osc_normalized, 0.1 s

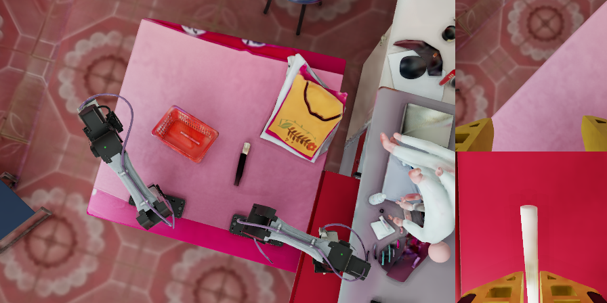R -56 -415 190, -13 -2 -99, 25 -97 -1, 6. L 179 390 286, 36 40 -85, 75 -66 0, 54. Camera -100 -104 1957, 18 5 -98, 27 -96 0

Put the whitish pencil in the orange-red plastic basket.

[0.004, -0.001, -0.001, 0.000, 0.000, 0.000, 0.97, 0.000, 0.000, 0.000, 0.000, 0.000, 0.000, -0.18]
